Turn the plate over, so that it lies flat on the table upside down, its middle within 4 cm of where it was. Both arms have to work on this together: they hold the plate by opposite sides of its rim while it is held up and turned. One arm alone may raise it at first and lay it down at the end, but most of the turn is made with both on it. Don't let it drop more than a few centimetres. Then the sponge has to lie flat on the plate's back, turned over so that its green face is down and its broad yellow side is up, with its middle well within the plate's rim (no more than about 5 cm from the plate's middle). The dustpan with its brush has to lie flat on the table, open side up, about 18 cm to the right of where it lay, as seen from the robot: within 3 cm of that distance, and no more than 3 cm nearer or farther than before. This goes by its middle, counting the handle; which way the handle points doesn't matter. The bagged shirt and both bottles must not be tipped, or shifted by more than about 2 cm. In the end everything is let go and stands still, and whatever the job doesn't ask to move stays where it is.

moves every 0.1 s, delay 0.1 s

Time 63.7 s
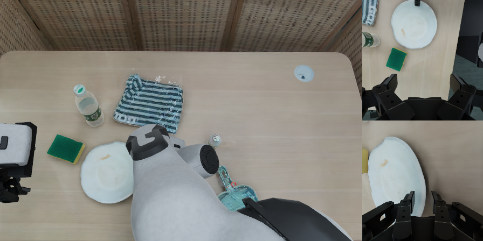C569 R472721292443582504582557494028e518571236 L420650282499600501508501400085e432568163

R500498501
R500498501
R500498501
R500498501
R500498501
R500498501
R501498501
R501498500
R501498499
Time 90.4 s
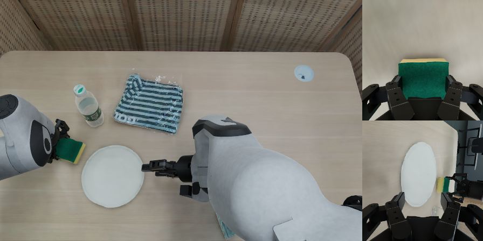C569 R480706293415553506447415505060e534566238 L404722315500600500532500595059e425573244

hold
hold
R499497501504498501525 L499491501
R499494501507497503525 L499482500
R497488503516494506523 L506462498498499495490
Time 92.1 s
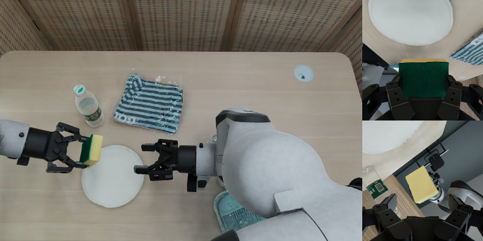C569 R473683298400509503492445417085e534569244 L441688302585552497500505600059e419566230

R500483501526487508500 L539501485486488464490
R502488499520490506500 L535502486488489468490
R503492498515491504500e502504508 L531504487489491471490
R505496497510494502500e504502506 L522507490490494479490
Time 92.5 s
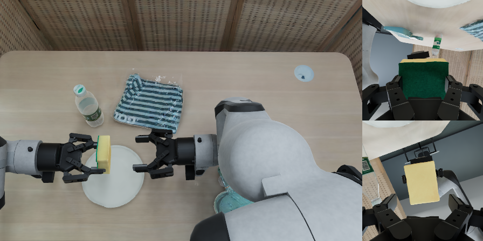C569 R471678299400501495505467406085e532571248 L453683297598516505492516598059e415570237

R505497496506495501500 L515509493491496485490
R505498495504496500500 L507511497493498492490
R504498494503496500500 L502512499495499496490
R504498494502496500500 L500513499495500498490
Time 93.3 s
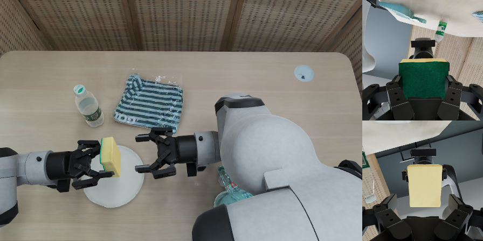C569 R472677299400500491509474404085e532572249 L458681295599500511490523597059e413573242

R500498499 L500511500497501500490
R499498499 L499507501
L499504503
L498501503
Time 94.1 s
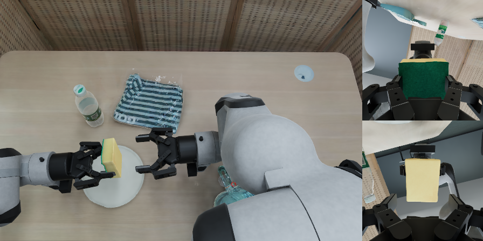C569 R472677298400500490510474404085e532572249 L458685296599500510490525596059e412575245

L500499498
L500499498
L500499498
L500499498
L500499498
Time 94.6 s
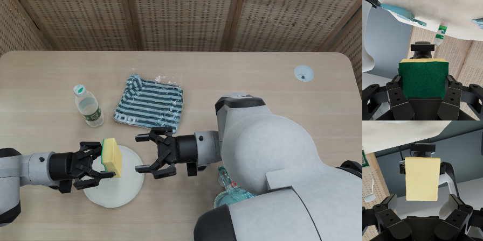C569 R472676299400500490510475404085e533571249 L458685296599500510490526596059e412575245

L500499498
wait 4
R493502498
R485502497499500499500
R471502496
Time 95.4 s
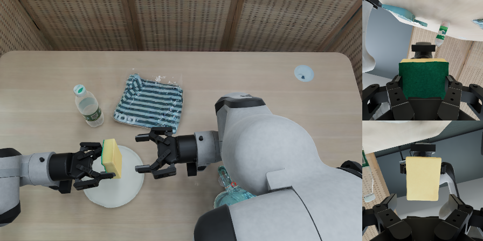C569 R472677298401500490510474404085e532571249 L458685295600500510491526596059e412575245

R460501496
R456500497
R458500498498501500500
R466500501
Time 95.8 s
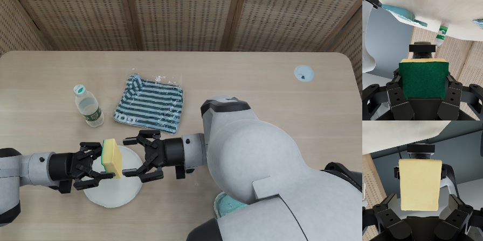C569 R462677296401500489511475404085e530571247 L458685295600500510491526596059e412575245

R472500505
R481499507
R486500506
R492500506499501500460
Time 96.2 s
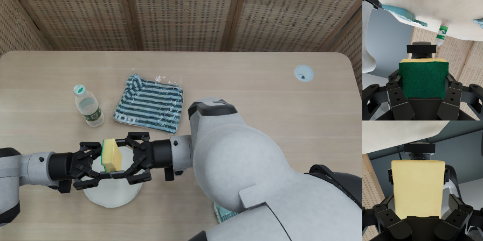C569 R456677295401500489511474404085e528571246 L458685295600500509491525596059e412575245

R496500507499501500460
R497500507499501500460
R496499504498501501460
R494498502498500501460 L500500503
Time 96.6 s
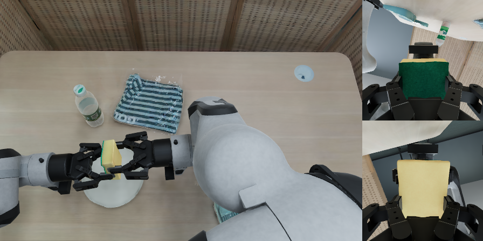C569 R456678296401502490509474404059e528571246 L458685294600500509491526596059e412575245

R494498502498500501460 L500500503
R494498502499500501460 L500500503
R495498502 L500500502
R495498502 L500500502
R495498502 L501500502
R495499502 L501500502
R495499502 L501500502
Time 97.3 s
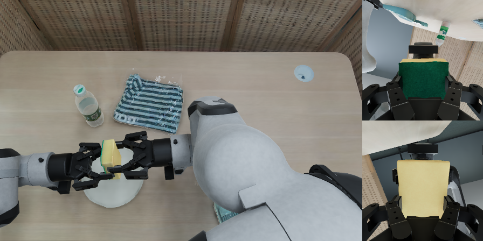C569 R456677296401501490509474404059e528571246 L458684295600500509491526596059e412575245

R496499502 L501501502
R496500501 L502501501
R497500501 L502502501
R497500501 L503502501
R497500501 L503502501
R498500501 L503502501
R498500501 L504502501
L504502501
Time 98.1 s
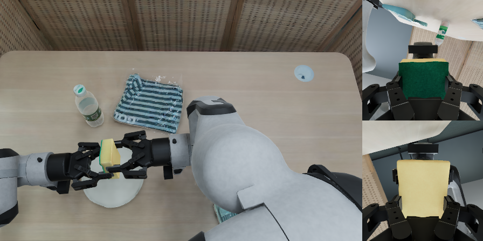C569 R455677296401501490509473404059e528571246 L457684295600500510490526596059e412575244

L504502501
L504502501
L504502500500500500526
L504502500500500500526
L504502500500500500526
L504502500500501500519
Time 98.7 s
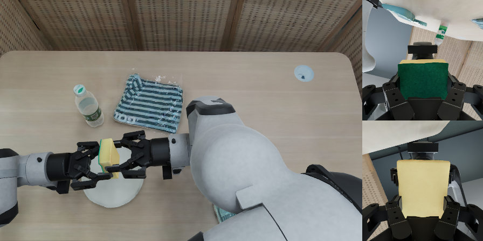C569 R454676296401500490510473404059e527571246 L457684295599500510490526596073e412575244

R505505501 L503502499500501500506
R507507503 L502502499
R508506503 L500502499
R507505502
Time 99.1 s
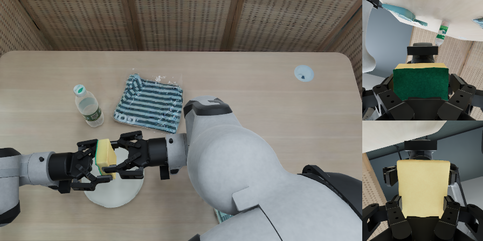C569 R453676296401499489511472405059e527572246 L459684295600500509491526596085e412575244

R506503502
R504502500
R502501498
R501500497
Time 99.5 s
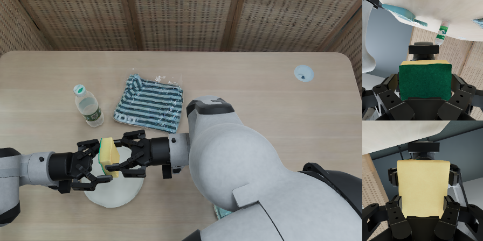C569 R455677297400500491509473404059e527572246 L459684295600501509491526596085e412575244

R500500496 L491501499
R500500496 L483501498
R507501497500499498490 L462499495500500503500
R514502498500499496490 L443496492499500505500
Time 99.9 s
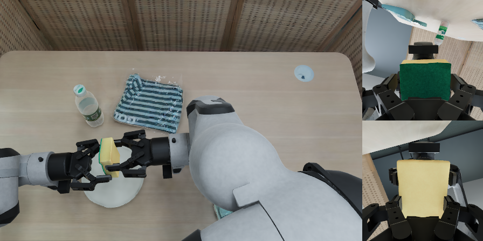C569 R455677297400501490509473404059e527572246 L457684295599501510490526596085e412575244

R511508499501500485490 L427488489499501513500
R505512500502501475490 L419478487498501519500
R494512497503501466490 L419469487497502525500
R485507493503500462490 L423463486496501529500
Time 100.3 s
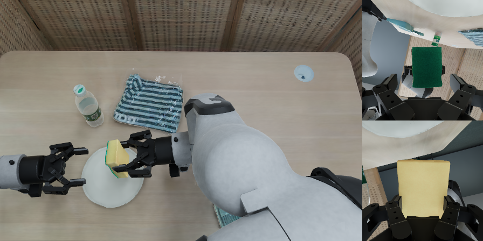C569 R458685298403520490505475403059e529570243 L437685293599513511486525596085e409572239

R480506490503500461490 L435463487497501528500
R478508490503500460490 L445467487497501525500
R478513493503501460490 L461475488497501519500
R479518496504502459490 L471484489497501514500
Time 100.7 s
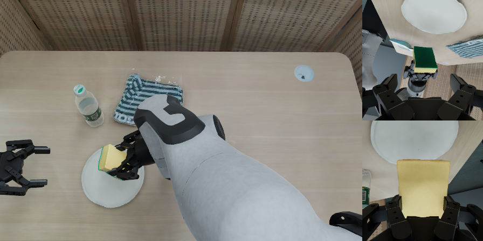C569 R454690296421560491496479402059e533564232 L417676290591539510480522595085e412564223

R479522498504502459490 L483492491497501509500
R481523499504503462490 L490496492497501505500
R483521502503503472490 L494497493497501503500
R484525504504504471490 L495497493497501502500
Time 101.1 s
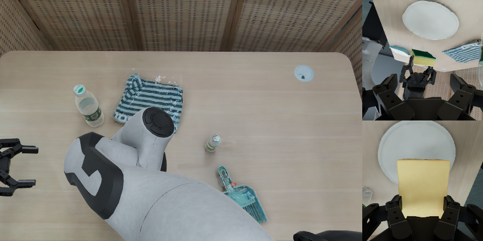C569 R449695293453588493490487401059e529565228 L412674290588546510478521595085e413563217

R487527505504504467490 L495497493497501502500
R487527507504504467490 L495497493497501502500
R485527505504504470490 L495496495
R486529506503504478490e454524501 L496495497
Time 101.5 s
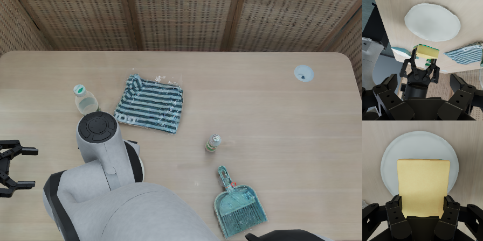C569 R447701293483598497487495401059e520568227 L412674289588547509478523595085e413563217

R490532507503503485490e460524504 L497495498
R496533508502503491490 L499496499
R499532506500503494490 L501498499
R498528505500504497490 L502500499
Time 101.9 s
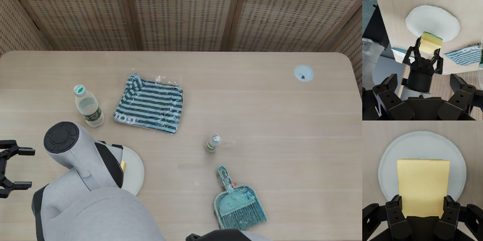C569 R444710293499600500487500401059e509574227 L411673288587549509478523595085e414562216

R496524505500504499490 L502500499
R494516504500504501490 L502501499
R493509502500504501490 L502501499
R493504501499504502490
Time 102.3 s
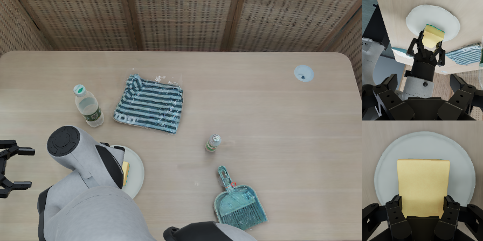C569 R446717294502600501488501401059e504577229 L411673288587548509478523595085e414562216

R492501501499504502490
R492501501499504502490
R493501501499504502490
R494502500499504502490
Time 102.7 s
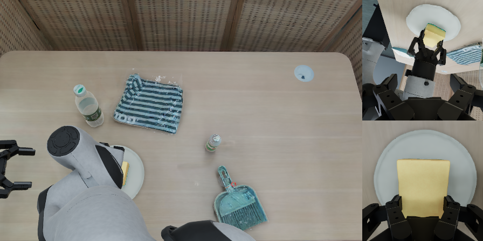C569 R445717294502600501487501401059e504578229 L411673288587548508478523595085e414562216

R497502500499503501490
R498502500
hold
hold
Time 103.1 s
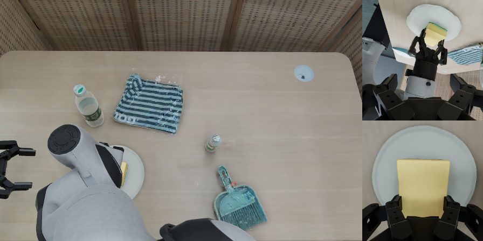C569 R444717294500600499484500401059e503578230 L411673288587548508478523595085e414562216

hold
hold
hold
R501499500500500500526
R501499500500500500526
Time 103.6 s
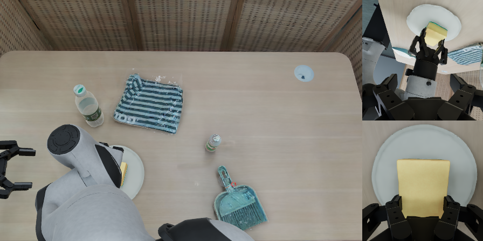C569 R444717294500600500484500401059e503578230 L411673288587548508478523595085e414562216

R501499500500500500526
R501499500500500500519
R501499500500500500506
hold
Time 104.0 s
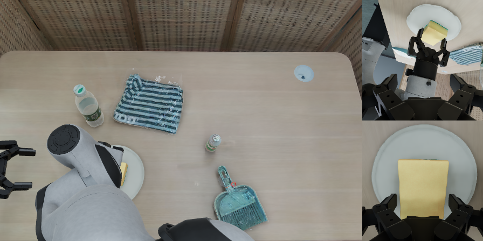C569 R444717294500600500484500401085e503578230 L411673288587548508478523595085e414562216

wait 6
R501490500
R501480500
R506456500
R511436499
R525422498
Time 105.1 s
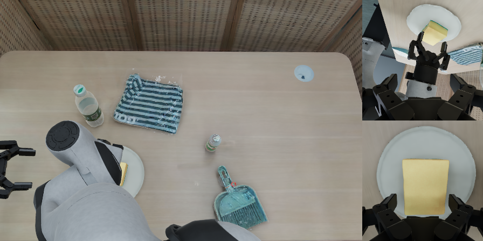C569 R444712296500600500483500401085e507576229 L411673288587548508478523595085e414562216

R539417496
R547428494
R550440490
R541459488
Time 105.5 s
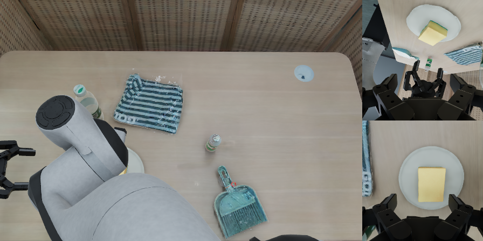C569 R452689299500600500483500402085e523567226 L411673288587548508478523595085e414562216

R531473487
R519488488
R512497490
R508503493501498498500
